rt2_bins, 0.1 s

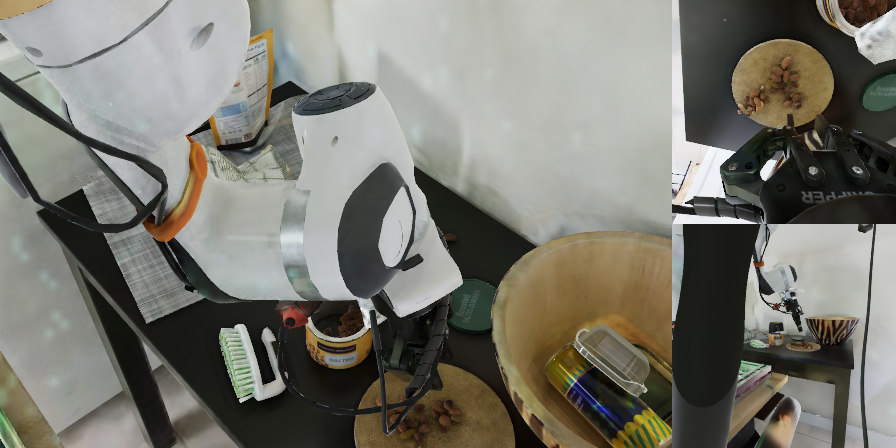R 466 -204 94, 15 -31 -94, 90 45 0, 34. Camera 117 -448 745, 45 53 -72, 76 -65 0

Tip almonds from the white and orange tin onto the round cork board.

1 128 128 128 128 128 128 157
